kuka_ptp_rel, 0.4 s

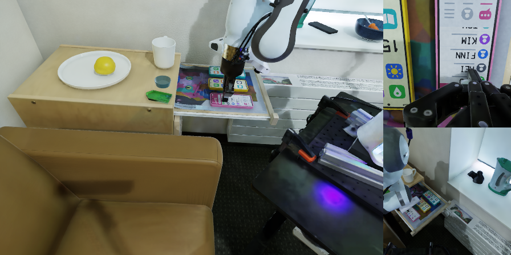R joints -3 35 7 -138 -28 172 -14, 453 78 -10, -1 0 -100, -67 74 1, 0. Camera 99 624 490, 47 -51 -72, -69 -72 6

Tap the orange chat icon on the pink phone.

PTP_REL {A1 -4.06, A2 -4.91, A3 2.30, A4 -3.59, A5 0.16, A6 -1.52, A7 -1.98}
